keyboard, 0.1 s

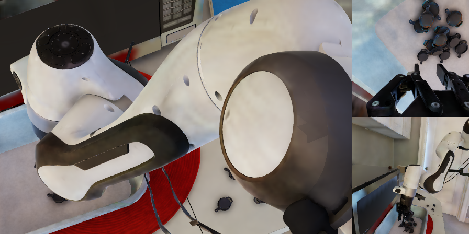R -214 902 416, -23 97 5, -19 0 -98, 37. Camera 954, 0 88 47, 100 0 0

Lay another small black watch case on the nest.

-
